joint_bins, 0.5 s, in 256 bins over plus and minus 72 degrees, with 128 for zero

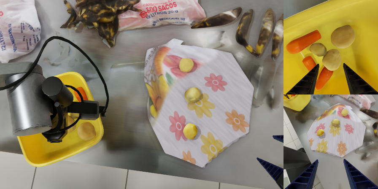R joints 52 -85 -69 -126 -128 65 -135, 285 -293 173, 35 57 -74, 85 -53 0, 61. L joints 71 142 81 -125 100 69 101, 301 204 47, 0 -2 -100, -98 -18 0, 58. Camera 207 -21 838, 24 3 -97, 13 -99 0

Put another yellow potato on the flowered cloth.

128 128 128 128 128 128 128 154 131 130 126 129 124 124 127 86
